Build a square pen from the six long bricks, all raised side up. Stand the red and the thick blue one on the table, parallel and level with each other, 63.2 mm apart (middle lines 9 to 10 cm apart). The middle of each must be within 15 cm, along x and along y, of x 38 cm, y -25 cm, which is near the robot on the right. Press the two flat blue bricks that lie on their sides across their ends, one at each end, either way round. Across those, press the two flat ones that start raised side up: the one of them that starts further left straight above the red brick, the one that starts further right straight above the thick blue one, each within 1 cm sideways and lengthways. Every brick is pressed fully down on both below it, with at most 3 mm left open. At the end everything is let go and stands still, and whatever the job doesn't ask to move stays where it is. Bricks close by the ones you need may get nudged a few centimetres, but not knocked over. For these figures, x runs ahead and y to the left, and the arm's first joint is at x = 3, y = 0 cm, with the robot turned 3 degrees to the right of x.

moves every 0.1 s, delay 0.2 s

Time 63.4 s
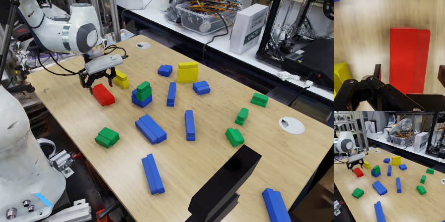C542 R427646442499600499421499439083e415497363

R499501506
R499500505
R499500505
R499501504
R499501503
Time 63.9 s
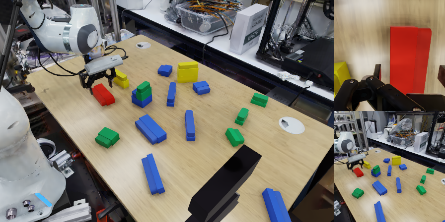C542 R427646443499600500421499439083e416497364

hold
hold
hold
hold
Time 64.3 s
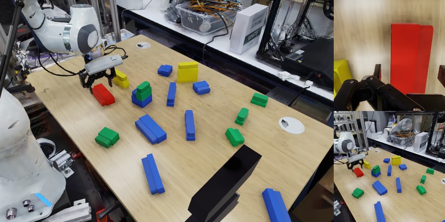C542 R427647444499600500421499439083e416498364

hold
R500504499500499499500
R500509499
R499509498
R499511498
R499511498
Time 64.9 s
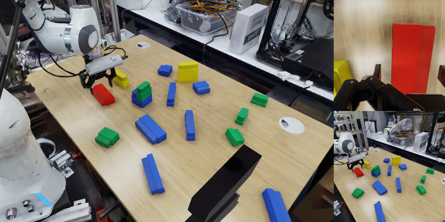C542 R427648444500600500421500439083e417498365

R500511499
R500511499
R500509499
R499508500
